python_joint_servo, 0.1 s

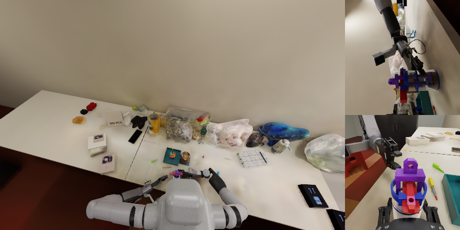R joints 8 37 -40 -85 23 -14 56, 302 10 47, 0 97 -26, 100 0 0, 62. L joints -20 68 88 -99 55 0 52, 275 104 102, 52 -85 1, 2 0 -100, 27. Camera -42 72 1269, 65 -1 -76, 0 -100 2
right.servo_j([0.134, 0.651, -0.698, -1.484, 0.395, -0.238, 0.974])
right.gripper.move(0.062)
left.servo_j([-0.347, 1.180, 1.529, -1.726, 0.956, -0.009, 0.903])
left.gripper.move(0.027)

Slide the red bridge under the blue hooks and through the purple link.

right.servo_j([0.135, 0.650, -0.698, -1.481, 0.399, -0.234, 0.978])
right.gripper.move(0.070)
left.servo_j([-0.347, 1.181, 1.528, -1.725, 0.956, -0.009, 0.904])
